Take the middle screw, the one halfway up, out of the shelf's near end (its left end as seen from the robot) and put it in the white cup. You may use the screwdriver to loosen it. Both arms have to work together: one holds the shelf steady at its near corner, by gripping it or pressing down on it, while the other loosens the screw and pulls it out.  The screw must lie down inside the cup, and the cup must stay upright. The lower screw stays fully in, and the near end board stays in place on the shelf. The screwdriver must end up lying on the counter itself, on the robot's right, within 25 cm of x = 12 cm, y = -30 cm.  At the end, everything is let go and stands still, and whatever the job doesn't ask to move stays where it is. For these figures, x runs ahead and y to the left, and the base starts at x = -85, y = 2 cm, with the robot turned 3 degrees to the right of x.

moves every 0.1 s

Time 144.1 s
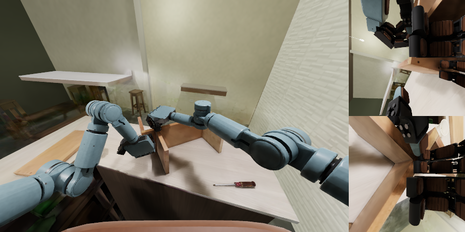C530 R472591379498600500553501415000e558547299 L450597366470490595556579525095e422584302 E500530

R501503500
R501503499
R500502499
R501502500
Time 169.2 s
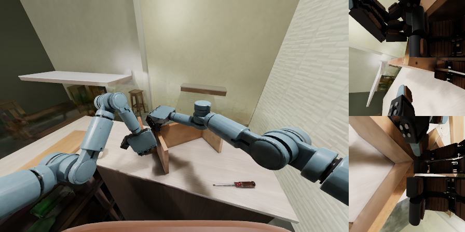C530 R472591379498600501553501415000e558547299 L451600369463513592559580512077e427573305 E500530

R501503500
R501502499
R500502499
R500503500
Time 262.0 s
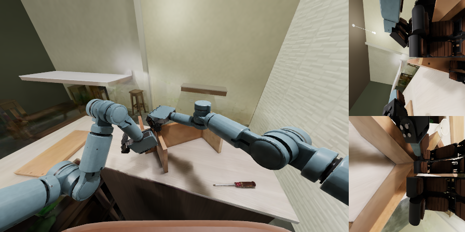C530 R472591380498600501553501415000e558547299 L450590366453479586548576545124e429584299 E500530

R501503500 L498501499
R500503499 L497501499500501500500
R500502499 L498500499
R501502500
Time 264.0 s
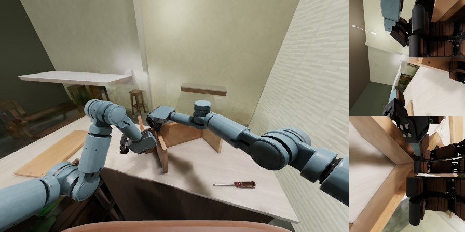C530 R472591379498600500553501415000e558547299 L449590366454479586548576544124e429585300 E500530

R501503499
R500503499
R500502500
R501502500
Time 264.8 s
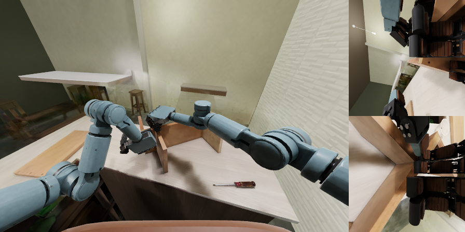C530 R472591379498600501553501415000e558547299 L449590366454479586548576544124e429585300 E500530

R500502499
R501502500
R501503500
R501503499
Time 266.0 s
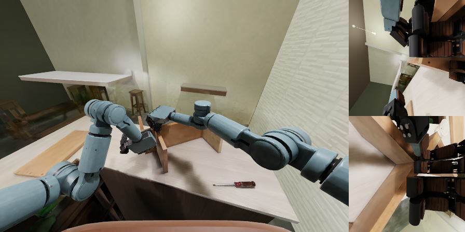C530 R472591379498600500553501415000e558547299 L449590366454479586548576544124e429585300 E500530

R500503499 L501500501
R501503499 L502500501
R501502500 L501500501
R501502500 L499500502
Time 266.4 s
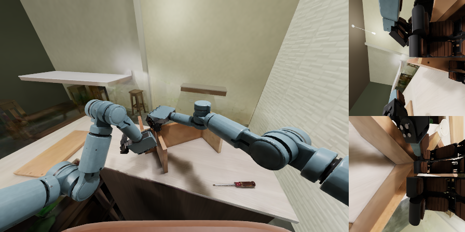C530 R472591379498600500553501415000e558547299 L449591366454480586548576544124e429584300 E500530

R501503500 L500501502500500500494
R500503499 L501502501499500500493
R500502499 L500502501
R501502500 L500502501
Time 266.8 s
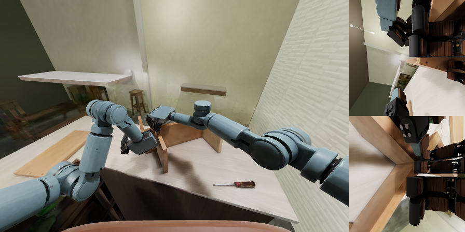C530 R472591379498600501553501415000e558547299 L449591366454480586548576543117e429584299 E500530

R501503500 L500502500
R501503500 L501502501499501500500
R501502499 L501502501
R500502499 L500502500500500499496
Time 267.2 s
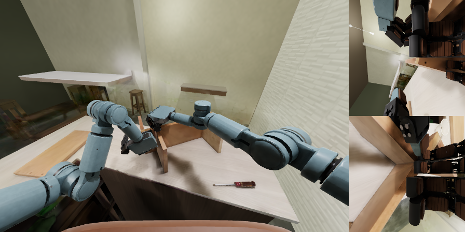C530 R472591379498600501553501415000e558547299 L449592366454481587549577542115e429585299 E500530

R500502499 L500502501499500499495
R501503500 L500502501
R501503500
R501502499 L500501501
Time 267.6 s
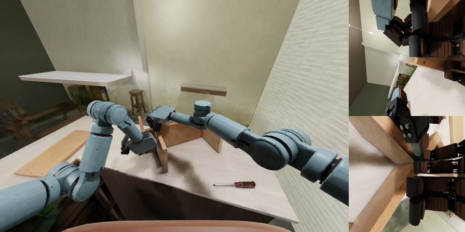C530 R472591379498600501553501415000e558547299 L450593366455482587549577541111e429585299 E500530

R501502499 L500502501
R500503500 L500502500499500500500
R500503500 L501501501
R501502500
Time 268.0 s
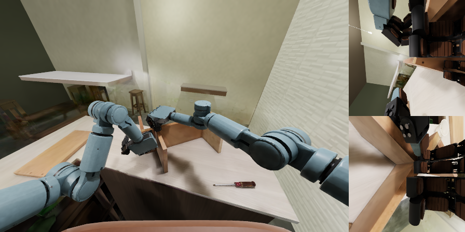C530 R472591379498600500553501415000e558547299 L450594366455483588549577540109e429585299 E500530

R501502499
R500503499
R500503500
R501502500
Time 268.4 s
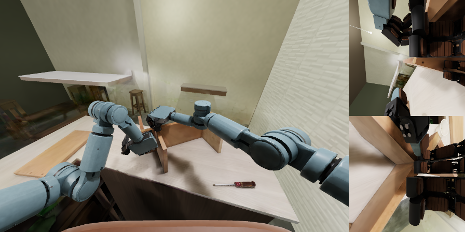C530 R472591379498600500553501415000e558547299 L450594366455483588549577540109e429585299 E500530

R501502500
R501503499
R501502499
hold
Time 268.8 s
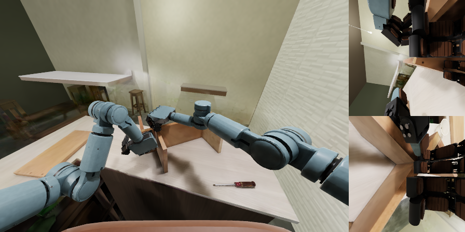C530 R472591379499600501553502415000e558547299 L450594366455483588549577540109e429585299 E500530

R500503499
R500503500
R501502500
R501502500 L501499501
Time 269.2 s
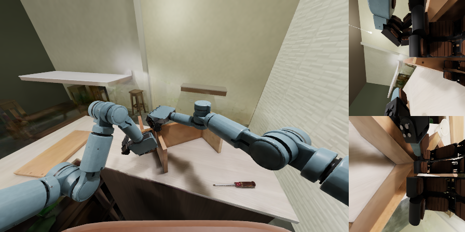C530 R472591379498600500553501415000e558547299 L450594366454483587549577540109e429585299 E500530

R500502499 L501501501500501500495
R500503499 L501503501499501500495
R501503500
R501502500 L500501501
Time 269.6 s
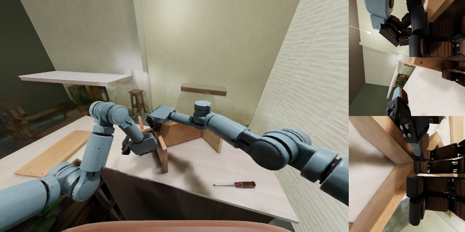C530 R472591379498600500553501415000e558547299 L450595367455484588550578539104e429585299 E500530

R501502500 L500501501
R501503500 L500501501499500499500
R500502499 L500502501499501499496
R500502499 L500502502499501500500
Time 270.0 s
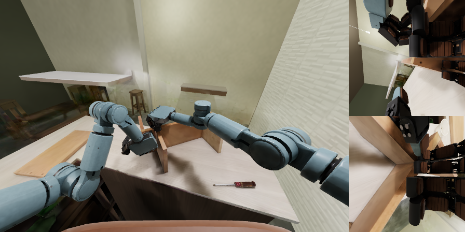C530 R472591379498600501553501415000e558547299 L450595367456486589551578538101e429585300 E500530

R501502499 L500502502498500500500
R501503500 L500502501498500499500
R500503500 L500501502498501499500
R501502500 L500501502498501499500
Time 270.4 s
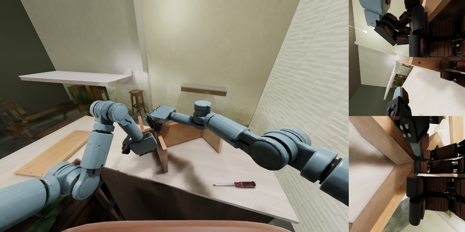C530 R472591380498600500553501415000e558547299 L450596367456489589552578535098e429583300 E500530

R501502499 L500501502498501499496
R501503499 L499502502497501500500
R500503500 L499502502497501500500
R500502500
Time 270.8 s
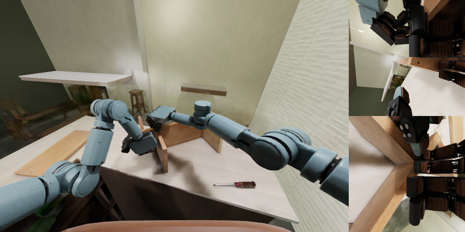C530 R472591379498600500553501415000e558547299 L450597368458493591553579531093e429582301 E500530

R501502499
R501503499
R501503500
R501502500
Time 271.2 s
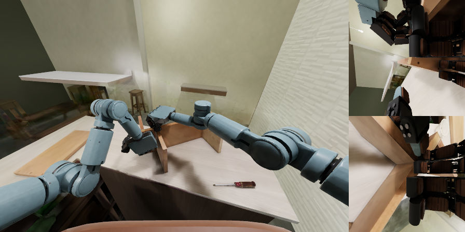C530 R472591379498600501553501415000e558547299 L450597368458493591553579530093e429582301 E500530

R500502499
R500502499
R501503500
R501503500
R500502499 L500499501501501500500
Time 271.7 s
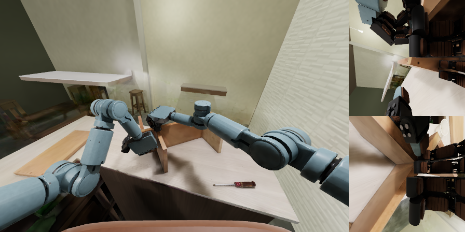C530 R472591379498600500553501415000e558547299 L450597368459493591553579530093e429582301 E500530

R500502499 L500500501499502499500
R501502500 L500502502
R501503500 L500501502499500500500
R501503500 L500501501497501499496
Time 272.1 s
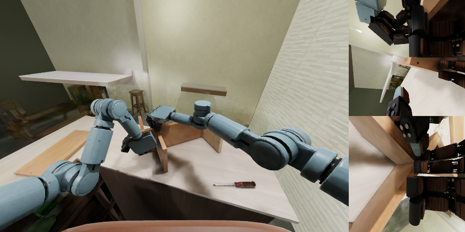C530 R472591380498600501553501415000e558547299 L450597369460495591554579528092e428581301 E500530

R501502499 L500501502497501499500
R500502499 L499501502
R500503499 L500501501498501499500
R501503500 L500502501497501499500
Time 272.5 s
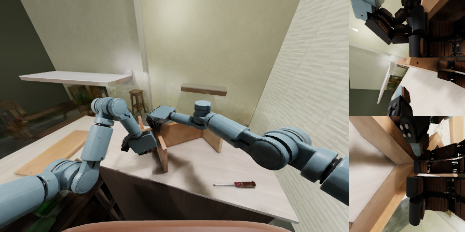C530 R472591380498600501553501415000e558547299 L450598369460499592555580525088e428579302 E500530

R501502500 L500501502497501499500
R500502499 L500501502497501499496
R500503499 L500501502497501499500
R501503500
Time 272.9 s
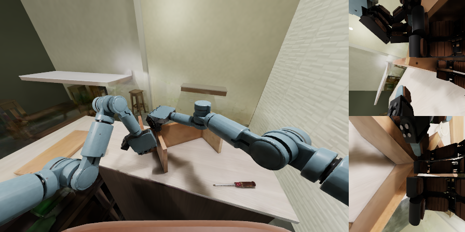C530 R472591380498600500553501415000e558547299 L450598370462503592556580521084e428577303 E500530

R501502500 L500501501498501499500
R501502500 L500502502497501499500
R501502499
R501503499
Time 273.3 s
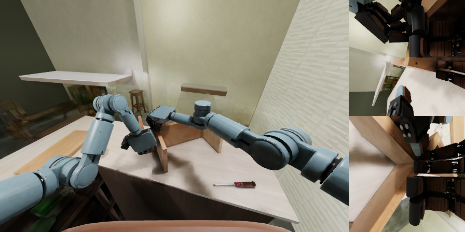C530 R472591379499600501553502415000e558547299 L450599370462506592557580518082e428576303 E500530

R500503500
R500502500
R501502499
R501503499
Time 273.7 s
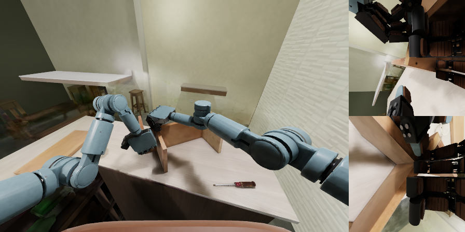C530 R472591380499600501553502415000e558547299 L450599370462506592557580518082e428576303 E500530

R500503499
R500502500
R501502500
R501503500
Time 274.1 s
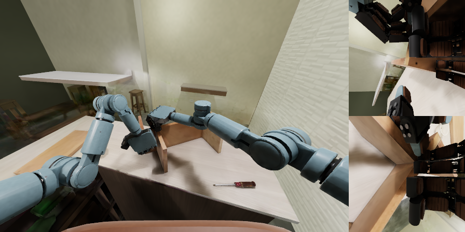C530 R472591380498600500553501415000e558547299 L450599370462506592557580518082e428576303 E500530

R501503499
R500502499
R500502499
R501503500
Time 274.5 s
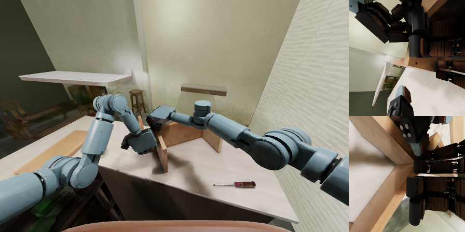C530 R472591379498600501553501415000e558547299 L450599370462506592557580518082e428576303 E500530

R501502500
R501502499
R501503499
R500502500
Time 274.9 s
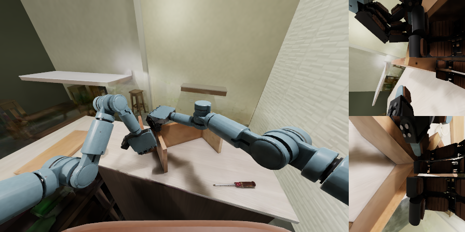C530 R472591379498600501553501415000e558546299 L450599370462506592557580518082e428576303 E500530

R500502500
R501503500
R501503499
R500502499
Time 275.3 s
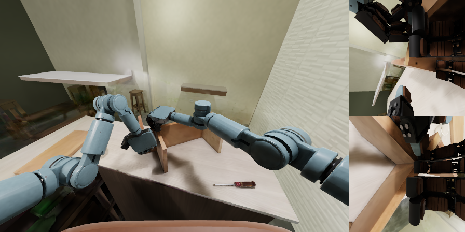C530 R472591379498600501553501415000e558547299 L450599370462506592557580518082e428576303 E500530

hold
R501503500
R501503500
R501502500 L500501500499501499500
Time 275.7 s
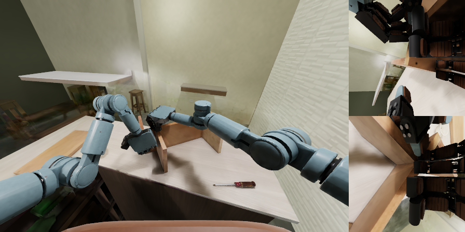C530 R472591379498600500553501415000e558547299 L450599370462506592557580518082e428576303 E500530

R501502499 L500502501
R500503499 L500502501499501499496
R500503500 L501502500
R501502500 L500502500499501500500
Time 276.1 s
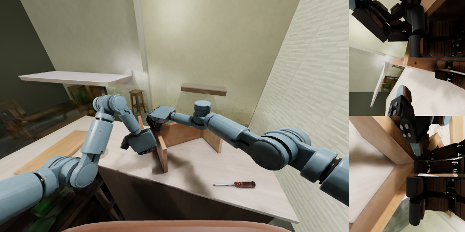C530 R472591379498600500553501415000e558547299 L450600370463507593558580517078e428576304 E500530

R501502499 L500502501498501500500
R501503499
R501502500 L501501501499500499500
R500502500
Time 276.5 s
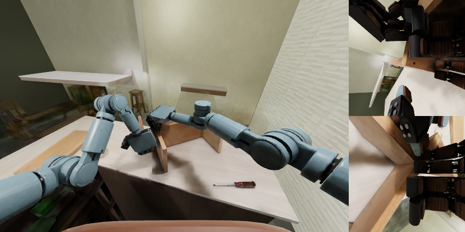C530 R472591379498600500553501415000e558547299 L450600371463509592558580515076e428575304 E500530

R500503499
R501503499
R501502500
R501502500
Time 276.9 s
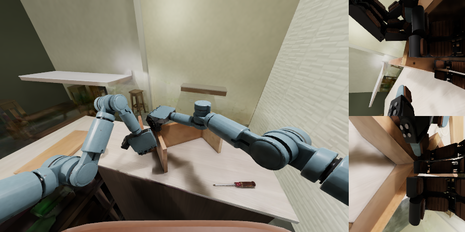C530 R472591379498600500553501415000e558547299 L450601371463509592558580515076e428575304 E500530

R500503499
R500503499
R501502500
R501502500 L500500500500501500494
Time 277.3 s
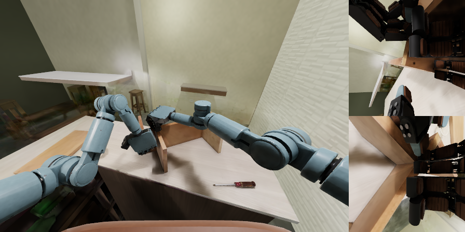C530 R472591379498600500553501415000e558547299 L450601371463509592558580515075e428575304 E500530

R501502500 L500500500500501500494
R501503499
R500503499
R500502499
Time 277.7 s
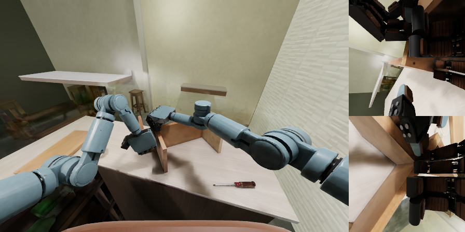C530 R472591379498600501553501415000e558547299 L450601371463509593558580515072e428575304 E500530

R500502500
R501502500
R501503500
R501503500
